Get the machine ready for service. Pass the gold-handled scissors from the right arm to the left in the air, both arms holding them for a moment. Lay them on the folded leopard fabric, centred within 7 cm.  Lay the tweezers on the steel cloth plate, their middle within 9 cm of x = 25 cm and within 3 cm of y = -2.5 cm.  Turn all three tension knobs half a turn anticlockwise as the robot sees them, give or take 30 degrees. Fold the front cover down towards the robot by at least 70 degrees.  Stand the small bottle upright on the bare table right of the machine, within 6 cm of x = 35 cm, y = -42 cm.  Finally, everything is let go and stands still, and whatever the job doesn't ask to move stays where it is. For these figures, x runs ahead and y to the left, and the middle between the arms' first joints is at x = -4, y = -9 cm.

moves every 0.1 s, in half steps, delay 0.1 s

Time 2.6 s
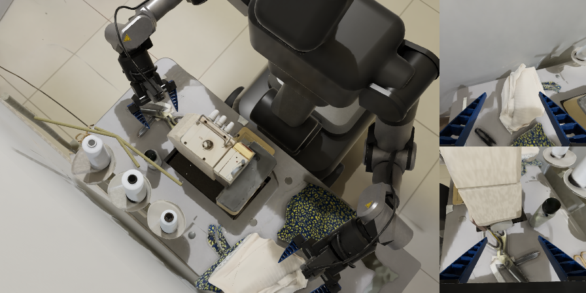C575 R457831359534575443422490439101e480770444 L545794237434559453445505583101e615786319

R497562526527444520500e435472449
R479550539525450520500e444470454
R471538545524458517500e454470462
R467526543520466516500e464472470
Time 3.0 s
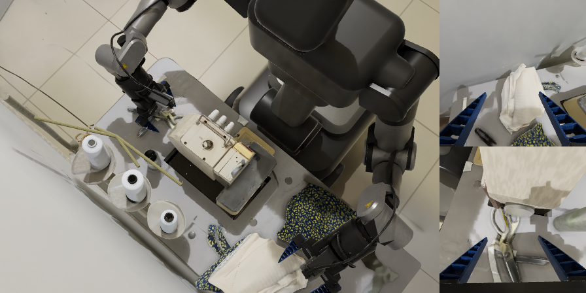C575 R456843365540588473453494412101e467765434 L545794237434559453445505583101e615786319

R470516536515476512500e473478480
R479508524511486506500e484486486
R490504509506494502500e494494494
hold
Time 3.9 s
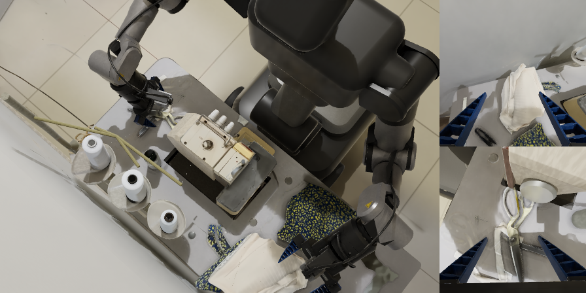C575 R451846371537592488469500405096e462761429 L545794237434559453445505583101e615786319

R511514493498480493460
R509514493498480493472e481488465
R507514492499488496477e481482476
R500516500502496501490
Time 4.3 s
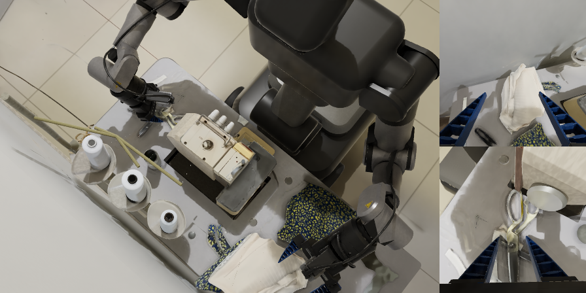C575 R453849370542590492482500402049e460761424 L545794237434559453445505583101e615786319

R503516499500498500491
R504518499498498499494
R503510499500500500460e493490495
R503504499500500500463e491488497
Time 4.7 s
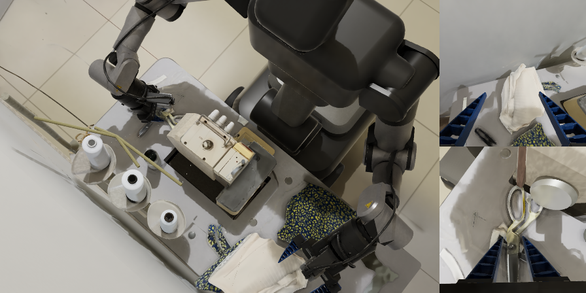C575 R453852370543590493483500401032e460760422 L545794237434559453445505583101e615786319

R498500499500500500475
R500500500500500500475
R500500500500500500475
R497496501500500506490
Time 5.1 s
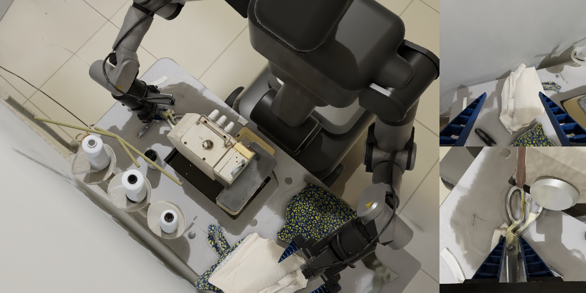C575 R454852370543590493483500401026e459759422 L545794237434559453445505583101e615786319

R497490503502500511490
R490490511501498509490
R483492517500498506490
R483494517e487472512
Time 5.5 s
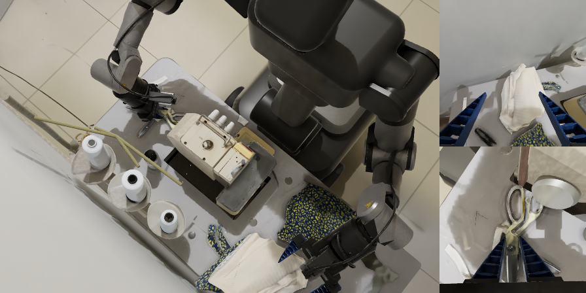C575 R452851372537593494484500401026e458757425 L545794237434559453445505583101e615786319

R486492516501502504490e485470512
R484490522
R487490519
R493492514
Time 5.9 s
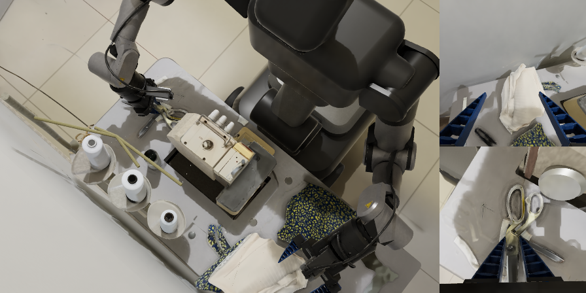C575 R449850376535594494483500401026e456752428 L545794237434559453445505583101e615786319

R496460524
R497428537
R494448528e490446533
R498484510e493474508
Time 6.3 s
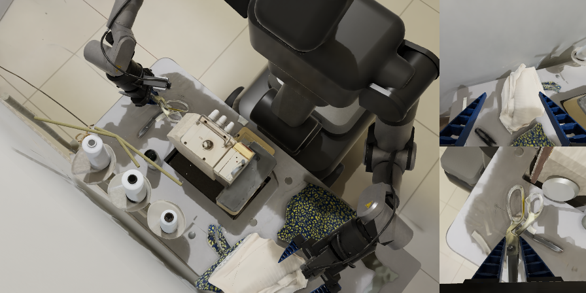C575 R448841381535594494483500401026e455746434 L545794237434559453445505583101e615786319

hold
hold
R499498496
R499498496
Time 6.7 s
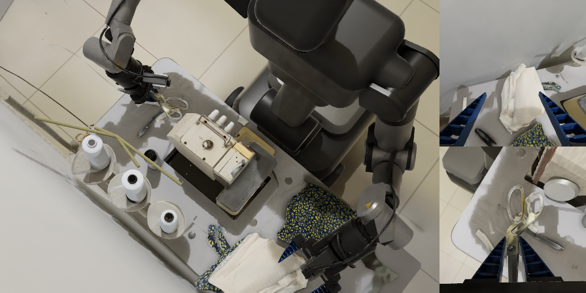C575 R448840382535594494483501401026e454743435 L545794237434559453445505583101e615786319

hold
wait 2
R505486504497512490490
R511472510496526482490
R506468519497530480490
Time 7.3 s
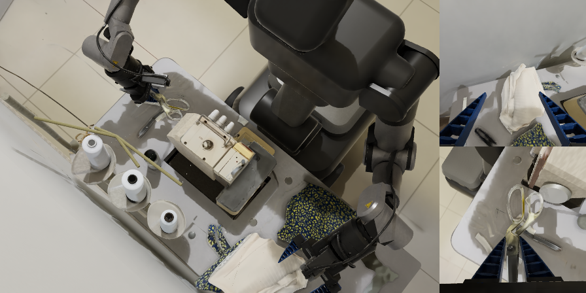C575 R449838382539591490477500403026e455742436 L545794237434559453445505583101e615786319

R506470519495530479490
R507470517495532479490
R506470519497532478490
R507468515498530476490e503480516
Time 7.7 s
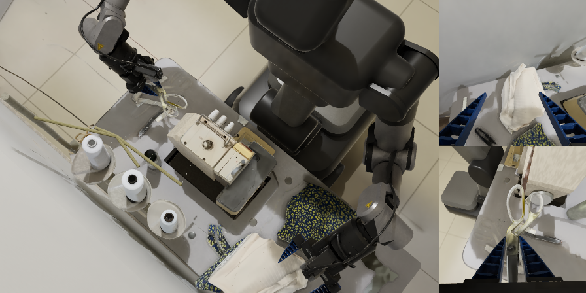C575 R452831384550583477456501410026e456739441 L545794237434559453445505583101e615786319

R509466510496530475490e501478515
R512464507498526476490
R518464502498526476490
R520458492497526473490
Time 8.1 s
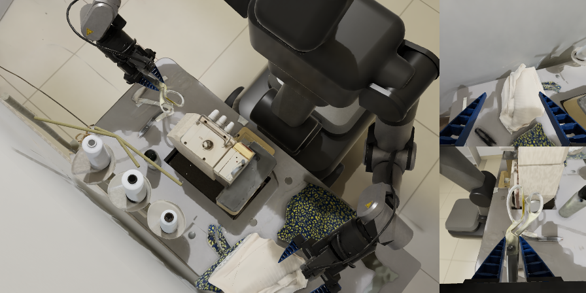C575 R454824385558572463439509421026e457736444 L545794237434559453445505583101e615786319

R522456491498524471490
R523454485498522471490
R523452483498522471490
R527450478496522471490
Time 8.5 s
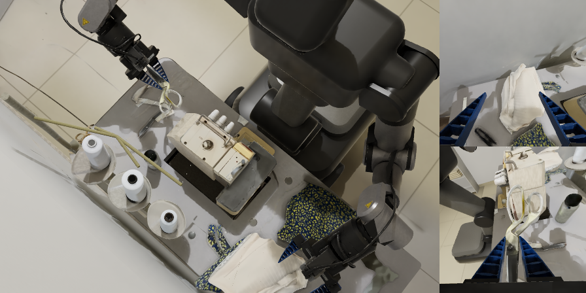C575 R459814381564558450429521433026e458735446 L545794237434559453445505583101e615786319

R530450475496520469490
R534448472496518469490e502482507
R533444467496518469490e501478509
R535446468499518468490
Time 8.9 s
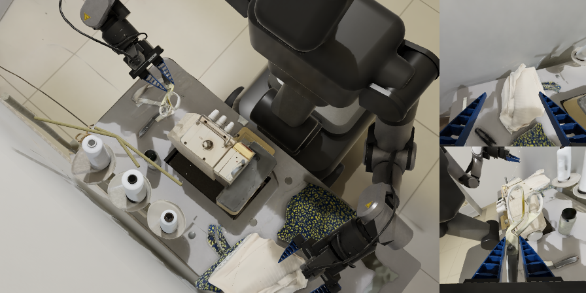C575 R465802374567541438426536443026e459733449 L545794237434559453445505583101e615786319

R538446465497518467490
R537444462495518466490
R536444464495518466490
R536442464495516466490
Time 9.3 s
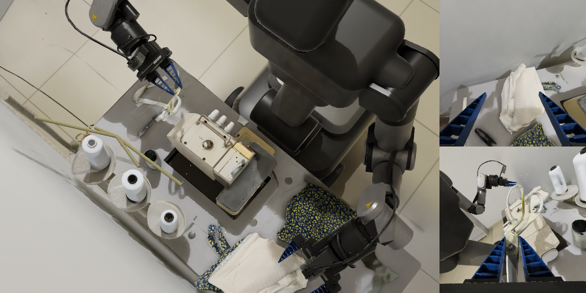C575 R472791366566523428429552452026e460730451 L545794237434559453445505583101e615786319

R536442464497516467490
R537442462497518467490
R539444463495518466490
R538444465495516466490
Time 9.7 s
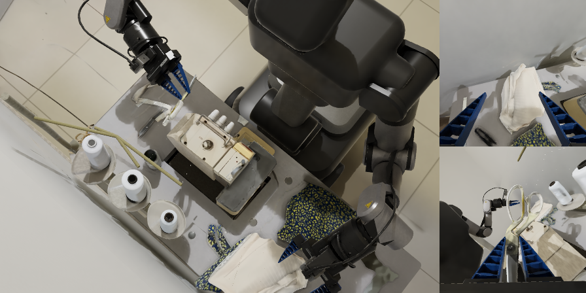C575 R479778358558505419438567460026e462728454 L545794237434559453445505583101e615786319

R538442465495516466490
R539440463495516466490
R539442463495516466490
R537442462495518466490
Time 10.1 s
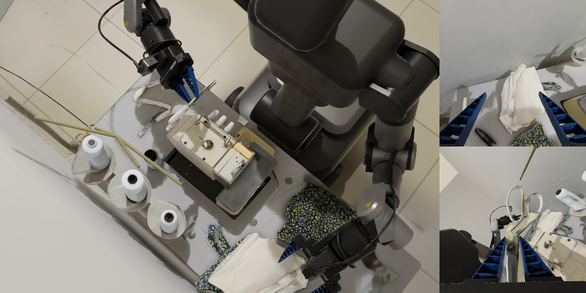C575 R486766350546489412451579465026e464728457 L545794237434559453445505583101e615786319

R539440463496518464490
R539438463496516464490
R537438462493516466490
R525460479494510481490
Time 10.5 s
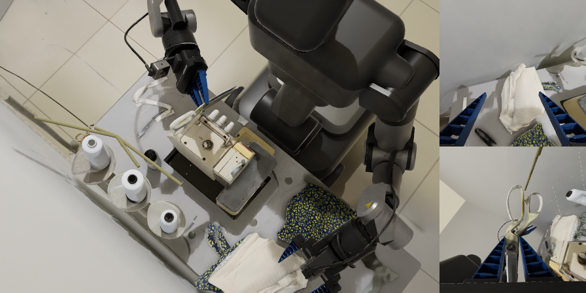C575 R492755341530478407467589468026e468731460 L545794237434559453445505583101e615786319

R510482497496502494490
hold
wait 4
L487500512503502503500e499500502
L451498546510512512500e499502508
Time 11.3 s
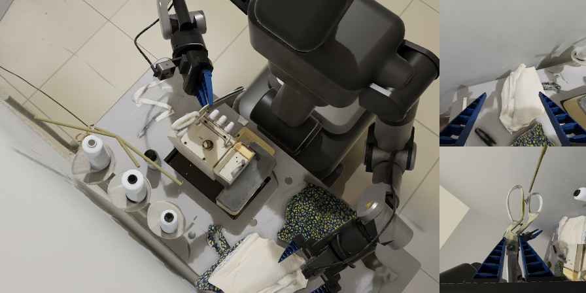C575 R494751340526474407471590467026e471735461 L544794238434559453445504583101e614786319

L408492594519522524500e500506517
L379486641532530535500e501508526
L367474686544538542500e501508532
L374454718554542545500e502508537
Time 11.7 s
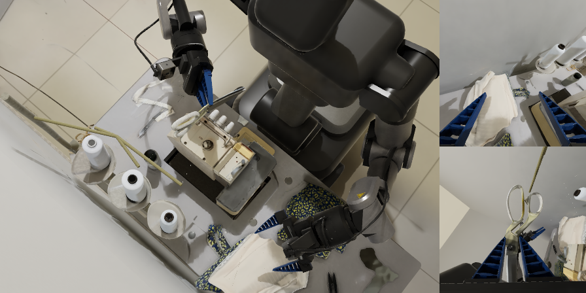C575 R494751340526474407471590467026e471735461 L524791260416550477462478590101e614787322

L395432738564544547500e502508541
L424414740572544543500e501508543
L454400722574544535500e500506540
L482394691570540530500e500504534
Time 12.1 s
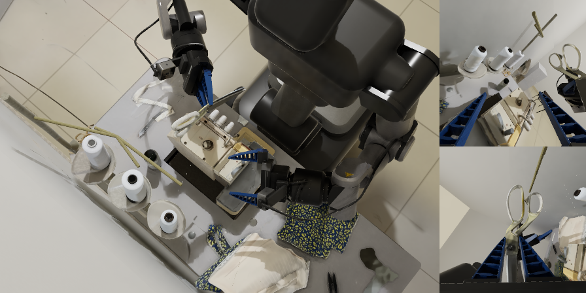C575 R494751340526474407471590467026e471735461 L504775308405519523503431572101e615789330

L501400651561534524500e501502532
L510420608548528515500e499502525
L508450560529516508500e499502515
L504478523511506504500e502500507
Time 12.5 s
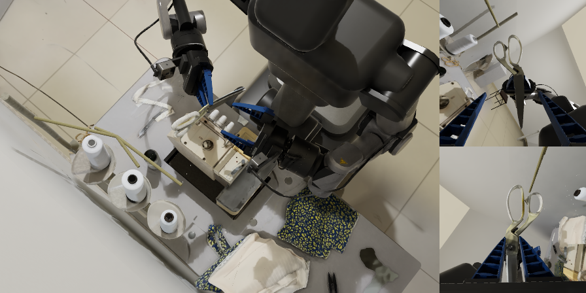C575 R494751340526474407471590467026e471735461 L504756337412491546528411536101e615789336

L502496507
hold
hold
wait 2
L485498507500500500460
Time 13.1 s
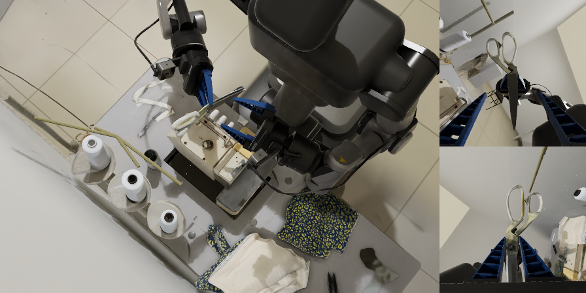C575 R494751340526474407471590467026e471735461 L504755338412489547529410533101e615789336

L472494513500500500460
L471492515499500502468e498498465
L477494511499500502487e510494455
L485502512
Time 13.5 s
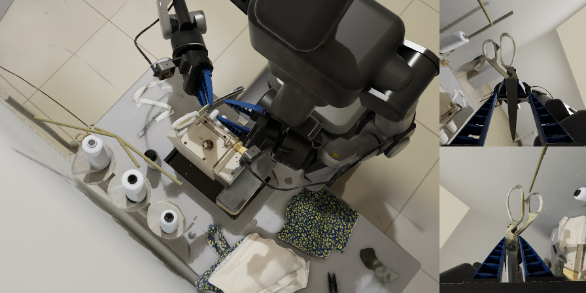C575 R494751340526474407471590467026e471735461 L499753341412488546530410533058e613790333

L487500508498500499489
L488500504500500500490e502496471
L488496504500500500494e504494465
L489502507499502497489
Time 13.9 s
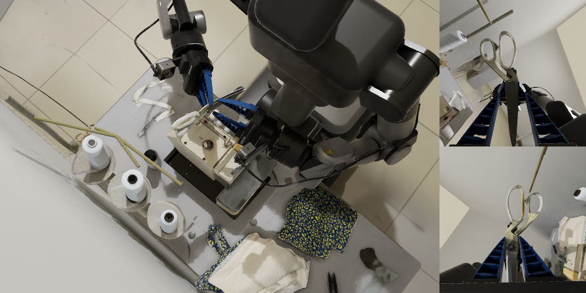C575 R494751340526474407471590467026e471735461 L497753342412488547530410533046e614789329

L489498507498500499489
L488498504500500500494
L492498504e501494479
L496500499500500500464e507494479
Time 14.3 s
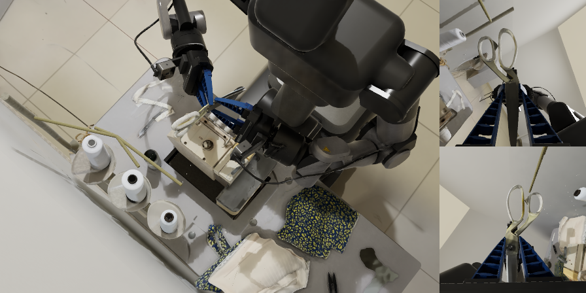C575 R494751340526474407471590467026e471735461 L495753343413489547529410533036e613789326

L500502500498500499464
L500500500500500500476
L500500500500500500476
L500500500500500500476
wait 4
R500500500500500500525
R500500500500500500525
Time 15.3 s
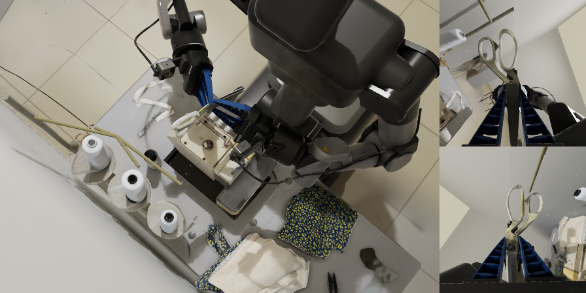C575 R494751340526474407471590467027e471735461 L495753343412489547529410533025e614788324

R500502500500500500521
R500502500502500501505
hold
hold
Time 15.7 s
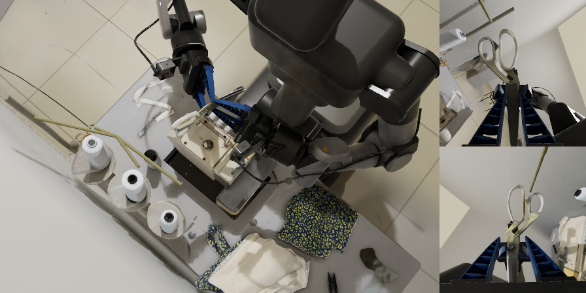C575 R495751340526474407471590467050e471735461 L495753343412489547529410533025e614788324

hold
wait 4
L516484491
L535468481
L546456466488500510490
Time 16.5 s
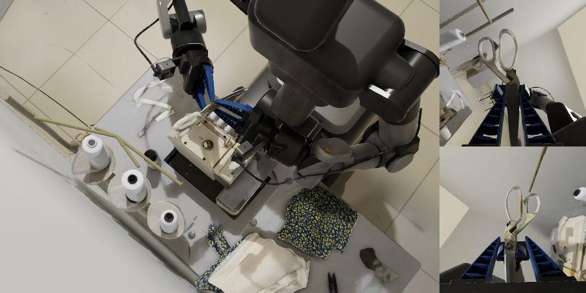C575 R494751340526475407471590468050e471734461 L497751342413489547529410532025e615787323

L548452456479500518490
L546450449476500519490
L546446449475500521490
L526470469485500512490
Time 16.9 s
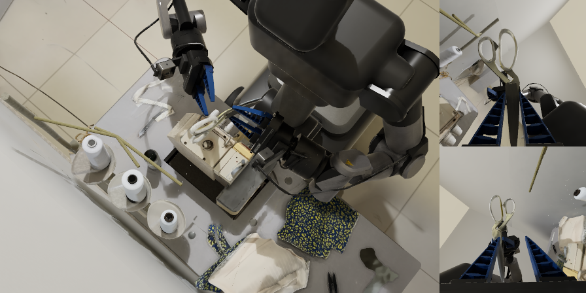C575 R494751340526475407471590468050e471734461 L507741334415485550540420544025e619785318

L507494488
hold
hold
hold
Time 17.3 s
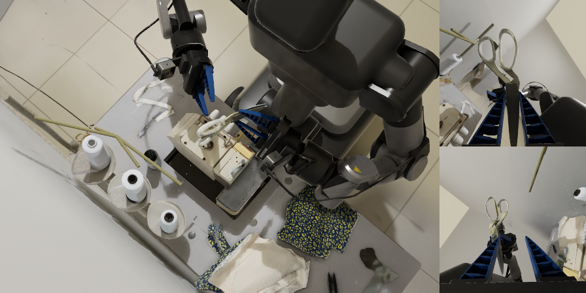C575 R494751340526475407471590468050e471734461 L509738331415484551543423547025e620783315

L497520490496496494490e511496500
L496572464485486484490e537486498
L502644429471474468490e570470502
L528710399458468453490e594452504
L571752385445472442490e607432503
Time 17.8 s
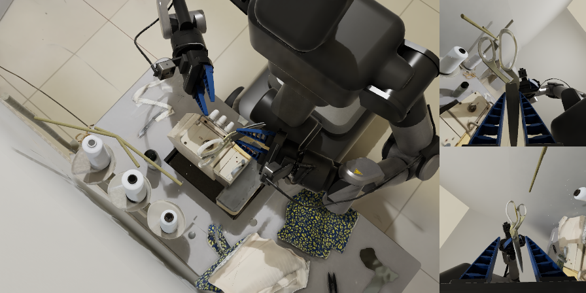C575 R494751340526475407471590468050e471734461 L509759321409506540524427564025e629778315

L626768382436480430490e608414501
L678760386434492425490e600400500
L715728399436506424490e585394499
L730682417444516426490e565396496
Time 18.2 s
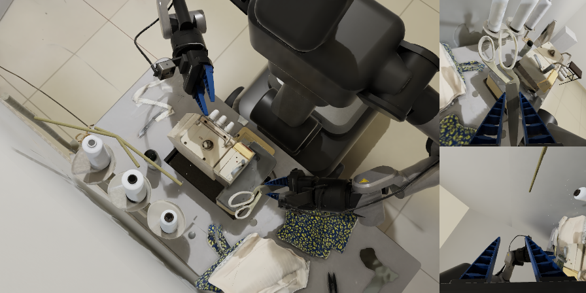C575 R494751340526475407471590468050e471734461 L538812296423562514488465593025e649761314

L714630437455522437490e547406494
L674584454469522450490e531426492
L609544476483516470490e515456495
L543516492493506489490e505482498
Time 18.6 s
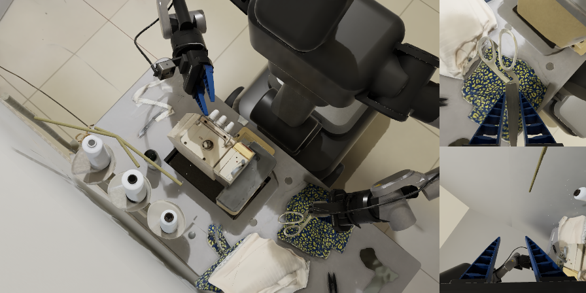C575 R494751340526475407471590468050e471734461 L576836284455589500495498600025e658745313

L510504497
hold
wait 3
L498530499
L494560498
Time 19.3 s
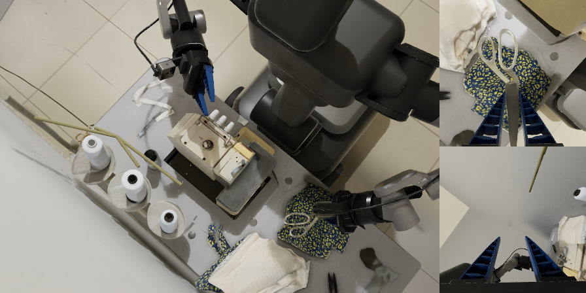C575 R494751340526475407471590468050e471734461 L579839283458591498497500600025e658744313

L492560499
L492536499
L496518499
L500510500501500498515
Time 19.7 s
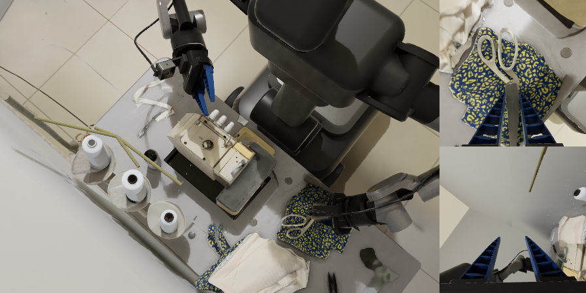C575 R494751340526475407471590468050e471734461 L578848282457591498497500600025e655750313

L501506503501500498515
L501504503500500500513
hold
L503502503
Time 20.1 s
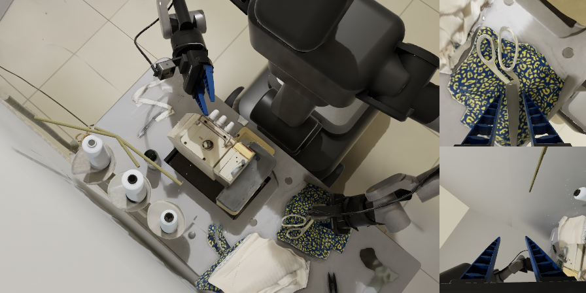C575 R494751340526475407471590468050e471734461 L578848282458591498497501600039e655750313

L503502503
hold
L512458502
L520414503
L523392500
L525394501
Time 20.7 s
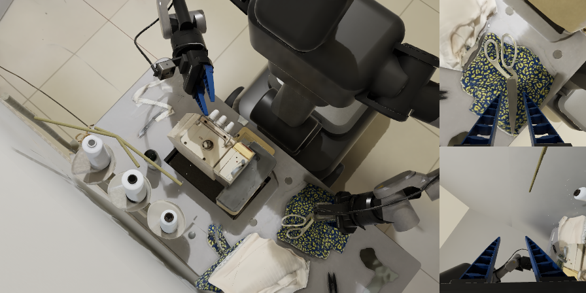C575 R494751340526475407471590468050e471734461 L581837282457590498496500600039e659742313

L515438499
L504482499
hold
hold
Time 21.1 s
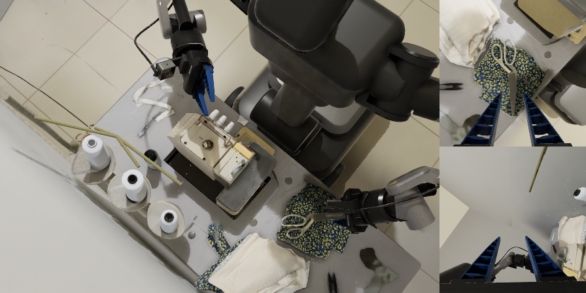C575 R494751340526475407471590468050e471734462 L584827282458591498496500600039e661731313

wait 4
R500504500499500497500e506508502
R497512503501502492500e514518507
R492524510502506482500e529528515
R492538516505508474500e545538523
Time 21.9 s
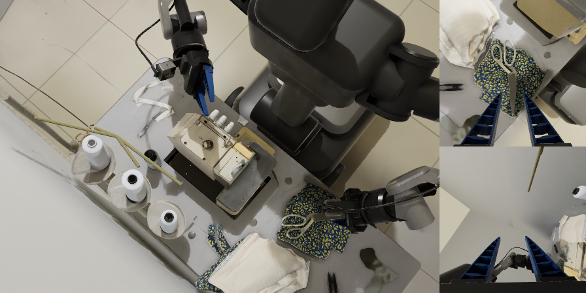C575 R494753340524474407475591468050e473737463 L583827282458591498497500600039e661731313

R493550521505508468500e563546527
R493560525507512462500e577552528
R498570529509514458500e594550528
R506578532508514454500e608548524
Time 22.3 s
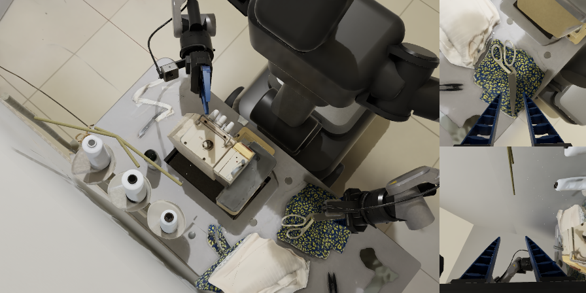C575 R493763345512474404496596473050e486746467 L583827282458591498497500600039e661731313

R512584532509516450500e618542519
R521586531510518448500e627532512
R529586532510518448500e633522503
R535584527510518448500e632514494
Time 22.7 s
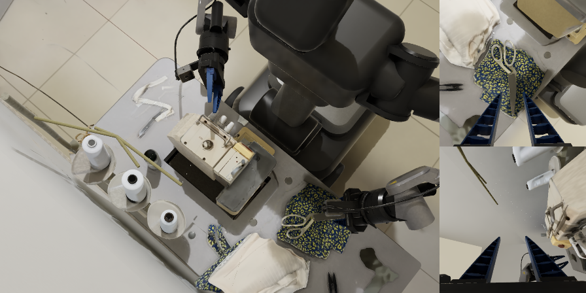C575 R496780351494479402528593478050e510754470 L583827282458591498497500600039e661731313

R538578524509518450500e627504484
R542570519509516452500e617498476
R541564515507516456500e604494472
R536554511505516462500e587492470
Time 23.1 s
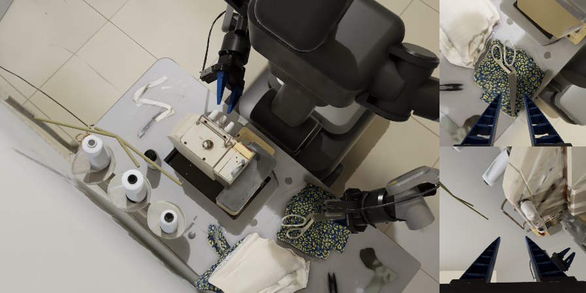C575 R504795355478491403557579479050e534755467 L583827282458591498497500600039e661731313

R531542507505512470500e572490473
R525530503504508478500e551492476
R514518503502506488500e531494486
R506508502500504494500e513498494
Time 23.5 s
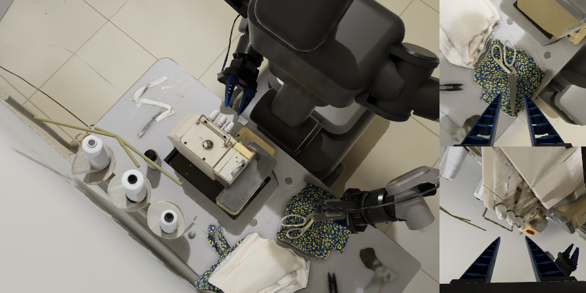C575 R510803356469499405570567477050e547754463 L583827282458591498497500600039e661731313

hold
hold
hold
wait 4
R501504492500500500486
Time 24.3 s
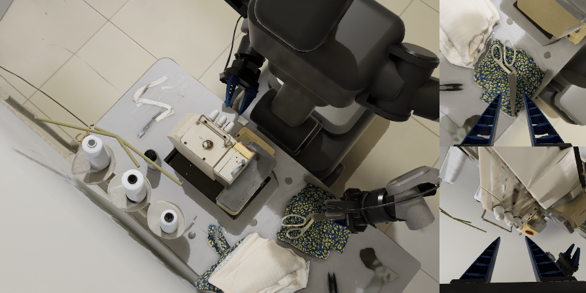C575 R510804356468499405571566476050e549754462 L583827282458591498497500600039e661731313

R499510485500500500486
R498512482499498502492
R499510485
R499508485
